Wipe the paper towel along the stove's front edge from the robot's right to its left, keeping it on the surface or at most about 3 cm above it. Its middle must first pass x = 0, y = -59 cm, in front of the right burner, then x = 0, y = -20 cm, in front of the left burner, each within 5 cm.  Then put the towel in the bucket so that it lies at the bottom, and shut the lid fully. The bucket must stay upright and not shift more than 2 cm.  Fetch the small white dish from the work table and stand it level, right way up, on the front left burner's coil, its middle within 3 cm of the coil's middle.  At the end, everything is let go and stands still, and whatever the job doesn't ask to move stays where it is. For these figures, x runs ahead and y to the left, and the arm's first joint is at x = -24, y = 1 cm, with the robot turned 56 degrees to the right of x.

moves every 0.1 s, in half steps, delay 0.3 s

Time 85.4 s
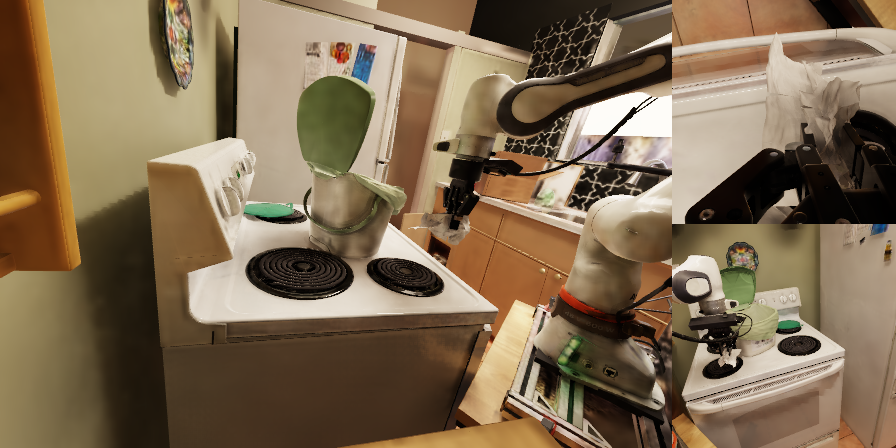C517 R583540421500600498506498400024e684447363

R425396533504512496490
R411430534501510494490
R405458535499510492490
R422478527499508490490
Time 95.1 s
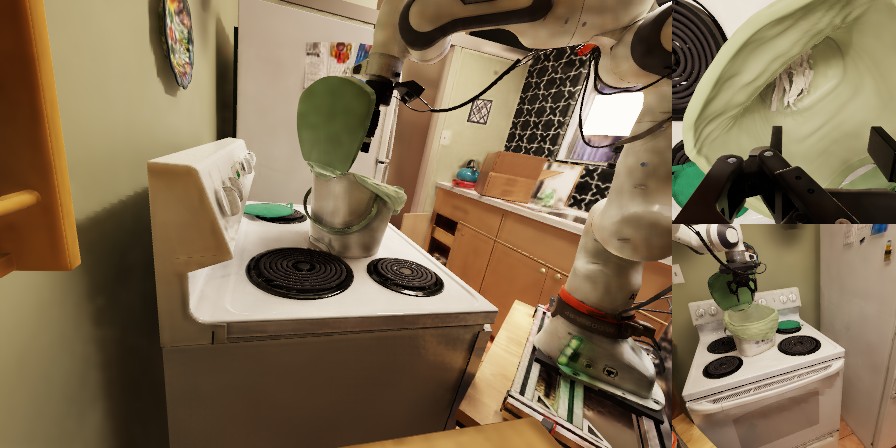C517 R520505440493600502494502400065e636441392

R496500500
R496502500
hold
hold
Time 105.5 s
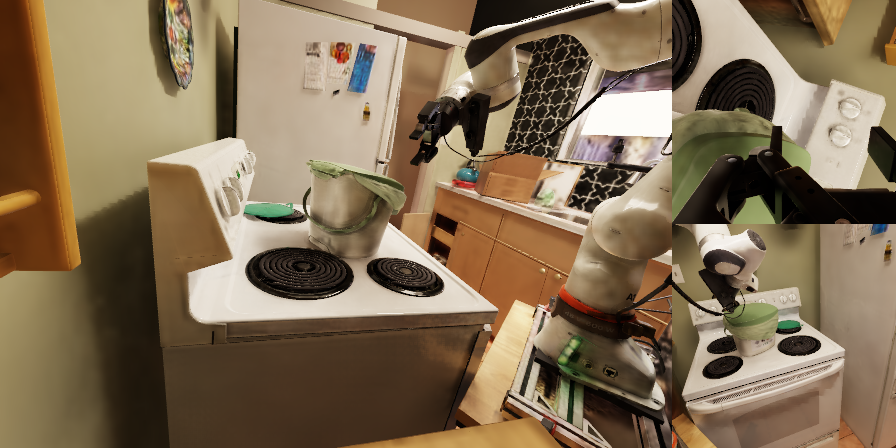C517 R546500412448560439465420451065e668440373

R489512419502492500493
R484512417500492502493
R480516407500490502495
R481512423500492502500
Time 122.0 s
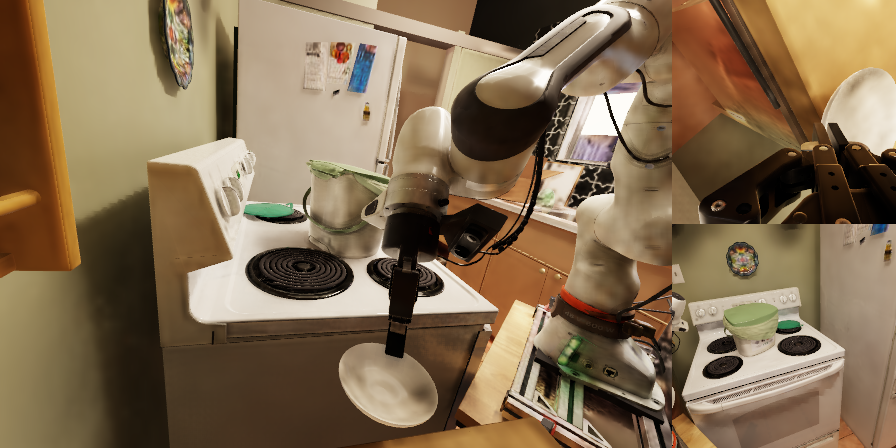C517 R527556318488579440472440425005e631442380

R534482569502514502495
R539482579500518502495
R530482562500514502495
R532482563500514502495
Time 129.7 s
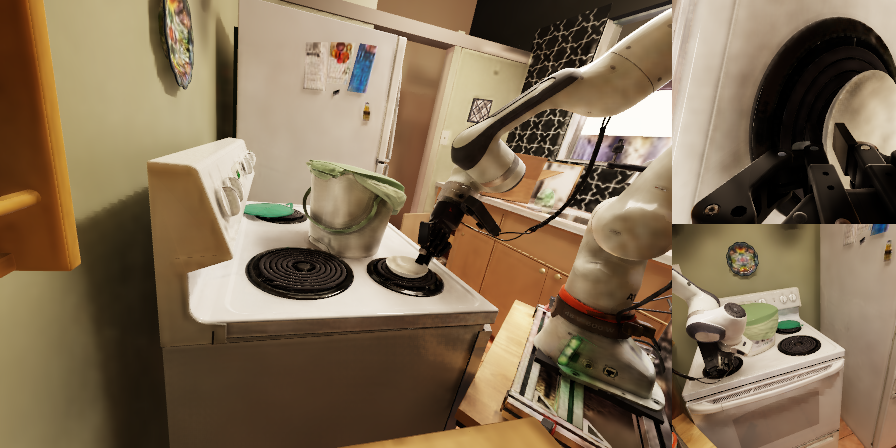C517 R565567408461583460426446461016e661439374

R496496500
R498498500
R505480508
R513462513
R520430522
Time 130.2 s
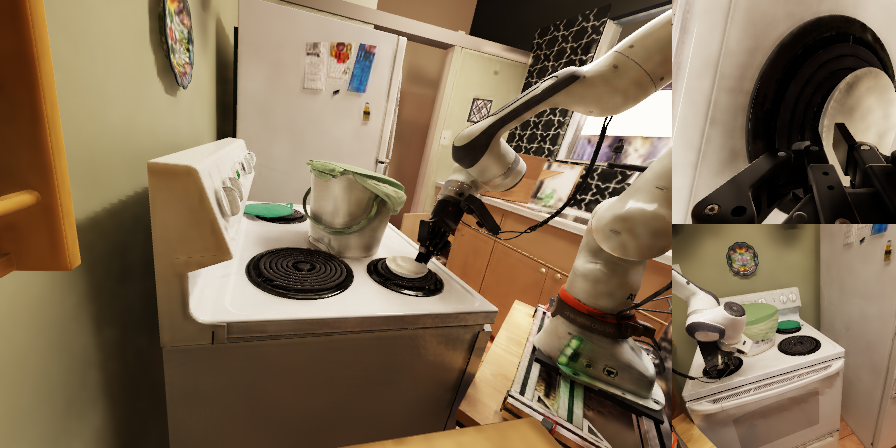C517 R564566408460583461426446460016e661439373

R527406530
R529382532500502502529
R529368528500502502529
R526358522500502502540
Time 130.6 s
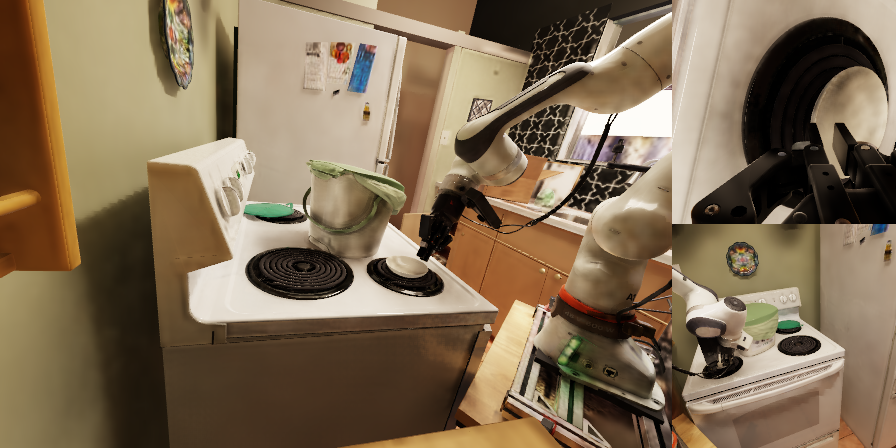C517 R565559410462583460426447459016e666441369

R526354518500502502540
R519396512500502500540
R515442509500502500540
R509482507498500500532
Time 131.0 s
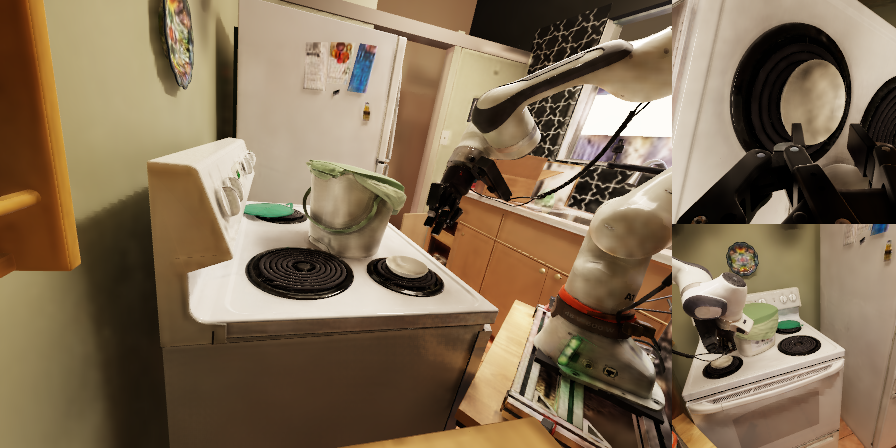C517 R568542413461583460426446460042e673444361

R507502505498500498522
R507506507496500498513
R505506508
R505506508
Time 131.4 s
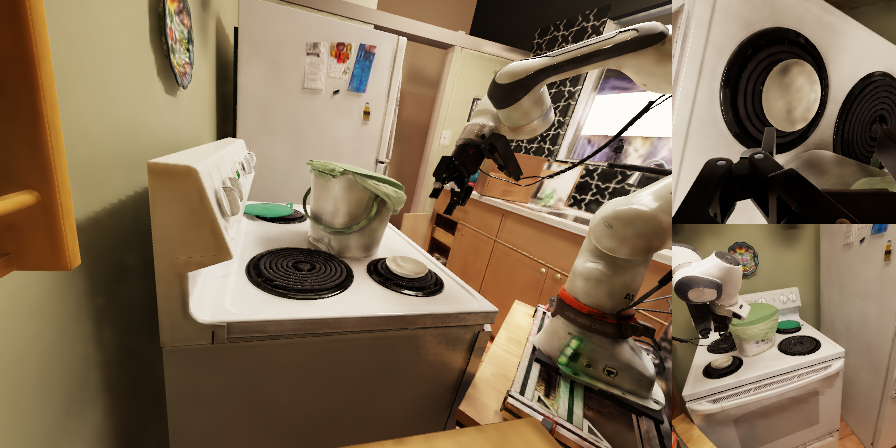C517 R569531413460583461426446459084e678447356

R501504506
R498502504
R496498502
R496496502
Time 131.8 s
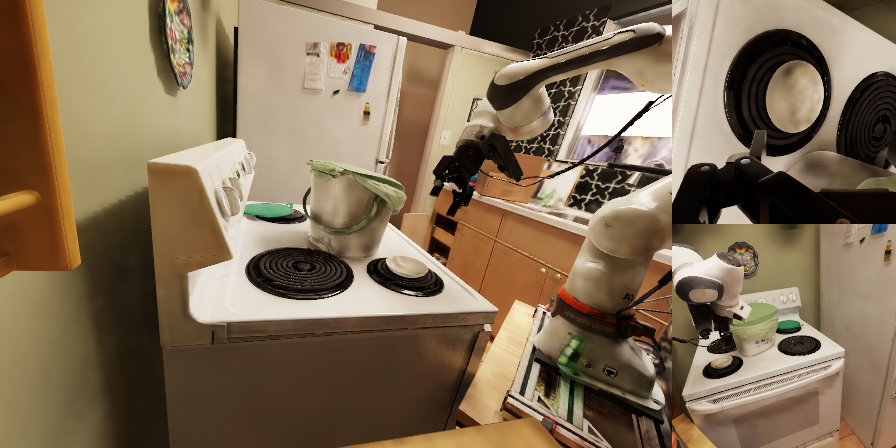C517 R570532414461583461425446461088e677447356

R498496500
hold
hold
hold
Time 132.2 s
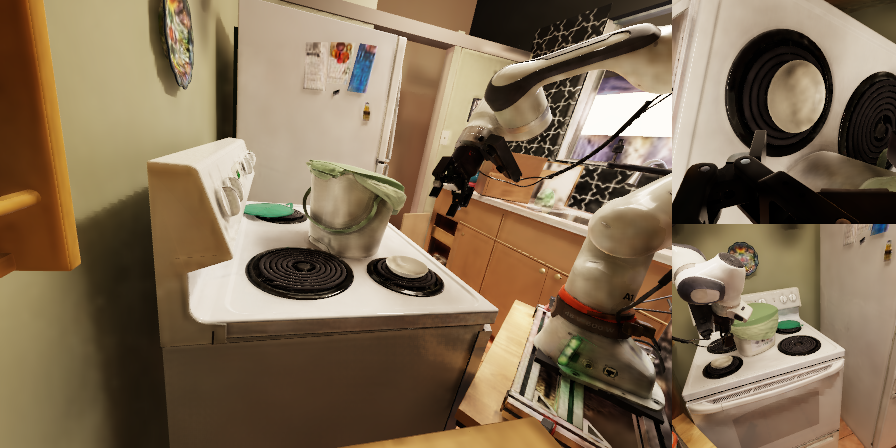C517 R570532414461583460426446461088e676446357

hold
hold
hold
hold
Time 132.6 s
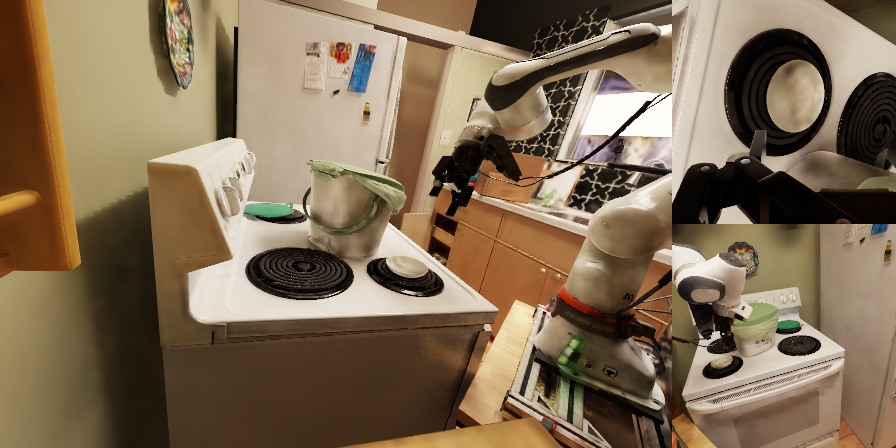C517 R570532414461583460426446460088e676446357

hold
hold
hold
hold
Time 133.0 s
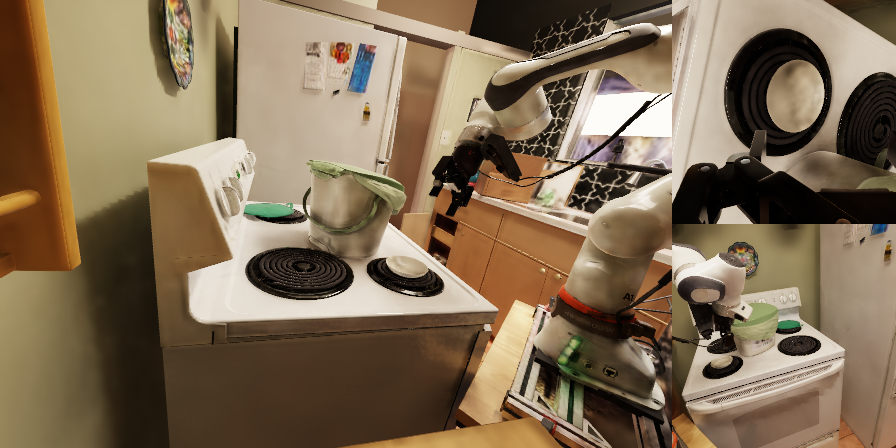C517 R570532414461583460426446460088e676446357

hold
hold
hold
hold
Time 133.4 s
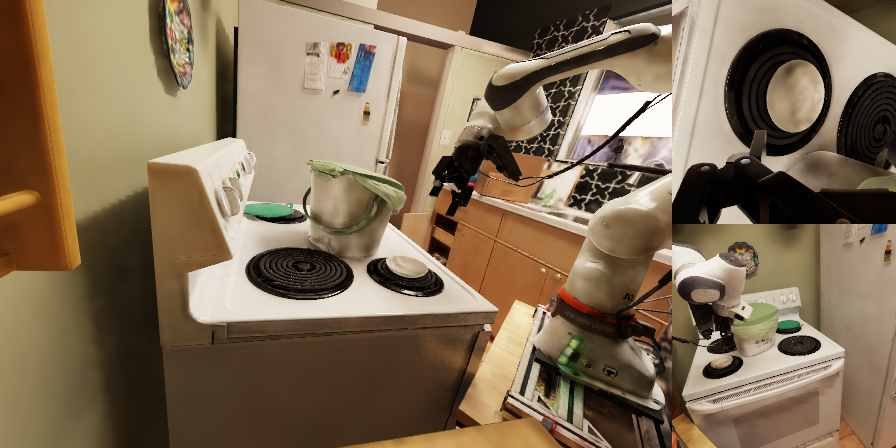C517 R570532414461583460426446460088e676446357

done
